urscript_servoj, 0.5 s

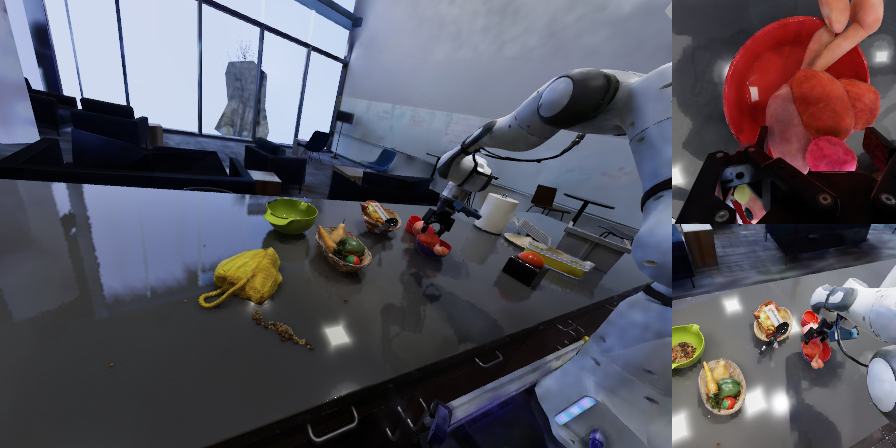R joints -16 40 -10 -96 26 128 -36, 606 -226 68, 0 25 -97, 9 96 25, 84. Camera -10 592 425, 79 -47 -40, -41 -88 22
servoj([-0.2721, 0.6986, -0.1771, -1.6742, 0.4580, 2.2268, -0.6357])
rq_move(0)

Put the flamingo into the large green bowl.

servoj([-0.2791, 0.7214, -0.1650, -1.6594, 0.4628, 2.2597, -0.6416])
rq_move(161)
